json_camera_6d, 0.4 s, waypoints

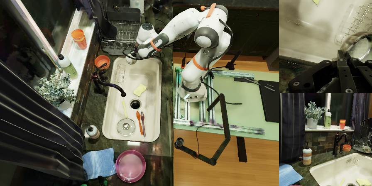R -22 -275 1395, -20 37 91, -94 20 -29, 4. Camera 1221, -1 -45 -89
{"arm": {"position": [-0.022, -0.275, 1.395], "rotation": [0.286, 0.908, -0.306, -0.936, 0.197, -0.290], "gripper": 0.004}}

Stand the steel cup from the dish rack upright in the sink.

{"arm": {"position": [-0.034, -0.169, 1.542], "rotation": [0.319, 0.896, -0.310, -0.925, 0.222, -0.310], "gripper": 0.000}}
